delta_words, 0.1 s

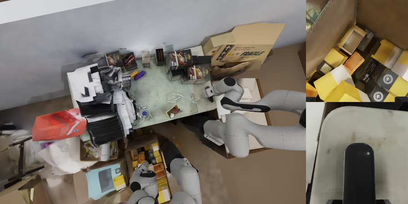R 489 1105 159, -3 98 -17, -96 -8 -29, 27. L -104 1159 -460, 0 100 -1, 64 0 77, 74. Camera 1137, 1 100 9, 100 -1 0

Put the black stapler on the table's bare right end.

R left 2 down 6 away 4 tipaway 1 tipleft 1 close 6 L right 0 tipaway 0 close 1
